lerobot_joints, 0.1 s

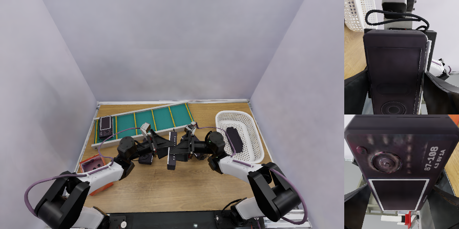R joints 23 86 34 56 -61 85, 233 -22 236, 9 99 4, 13 3 -99, 86. L joints -32 88 37 52 38 -86, 269 -17 235, 34 -94 0, -7 -2 100, 76. Camera -66 -8 887, 62 -3 -78, -5 -100 -1
{"right_j1.pos": 23.2, "right_j2.pos": 86.1, "right_j3.pos": 33.9, "right_j4.pos": 55.6, "right_j5.pos": -61.2, "right_j6.pos": 85.2, "right_grip.pos": 100, "left_j1.pos": -31.7, "left_j2.pos": 87.8, "left_j3.pos": 36.8, "left_j4.pos": 51.9, "left_j5.pos": 38.3, "left_j6.pos": -86.0, "left_grip.pos": 89}

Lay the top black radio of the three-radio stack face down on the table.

{"right_j1.pos": 15.7, "right_j2.pos": 82.2, "right_j3.pos": 30.4, "right_j4.pos": 53.8, "right_j5.pos": -68.1, "right_j6.pos": 85.2, "right_grip.pos": 100, "left_j1.pos": -31.7, "left_j2.pos": 87.8, "left_j3.pos": 36.9, "left_j4.pos": 52.6, "left_j5.pos": 38.4, "left_j6.pos": -86.1, "left_grip.pos": 70}
